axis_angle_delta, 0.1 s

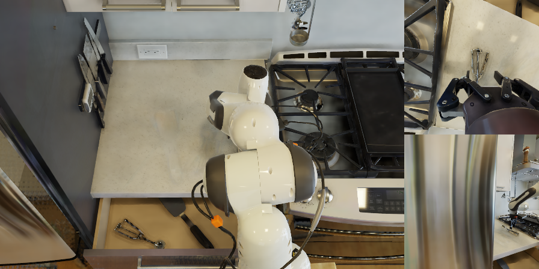R 548 -16 63, 0 1 -100, -26 96 1, 73. Camera -224 158 1245, 56 -2 -83, -4 -100 0

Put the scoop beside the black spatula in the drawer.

position: 0.7 -0.3 -2.8; rotation: -0.77 -0.64 -0.04 0.6; gripper: 7.3
